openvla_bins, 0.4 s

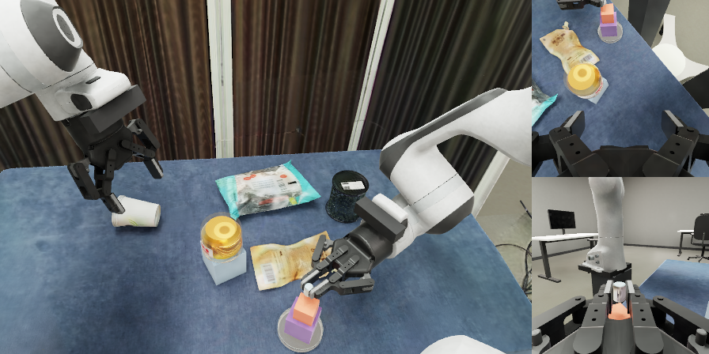R 82 182 673, -80 44 -42, -61 -55 58, 15. L -206 23 649, 36 81 47, -47 59 -65, 85. Camera 722, 3 -73 -68

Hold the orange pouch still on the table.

128 128 128 128 127 128 0 128 128 128 128 128 128 254
